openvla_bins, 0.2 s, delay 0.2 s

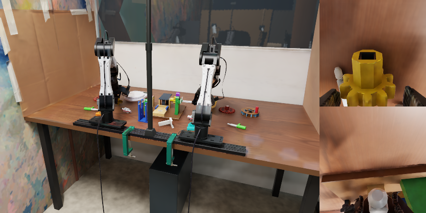R 218 -27 1458, -54 73 42, -32 29 -90, 20. L -291 -46 1601, 5 78 62, -19 62 -77, 56. Camera 575, 0 -93 -36

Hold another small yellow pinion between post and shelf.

128 128 128 128 128 128 0 128 130 132 130 127 128 151
